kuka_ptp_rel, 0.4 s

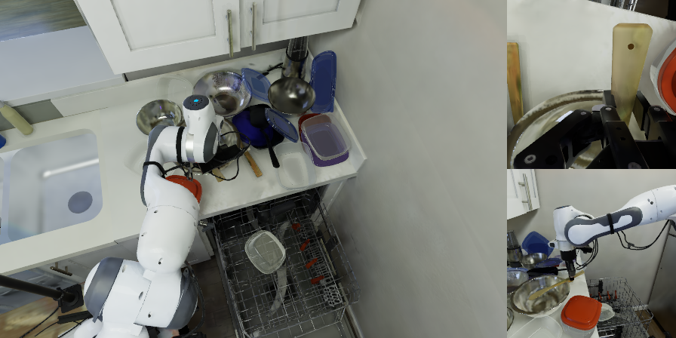R joints 4 29 55 -92 -28 106 -31, 448 475 164, 2 -5 -100, -99 -10 -2, 23. Camera 360 -75 1187, 19 42 -89, 92 -38 1

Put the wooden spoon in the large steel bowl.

PTP_REL {A1 4.68, A2 2.74, A3 -3.72, A4 2.02, A5 -1.25, A6 0.01, A7 0.65}
GRIP(0.0)
